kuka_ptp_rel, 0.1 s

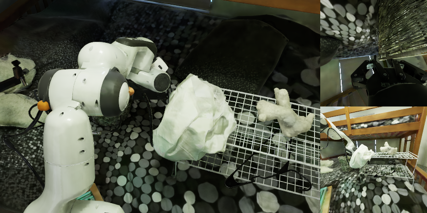R joints 57 28 -11 -106 105 146 -108, 604 -468 259, 85 -9 -52, 26 93 25, 45. Camera -340 -49 1144, 58 -34 -74, -50 -87 0

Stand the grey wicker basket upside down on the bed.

GRIP(40.9)
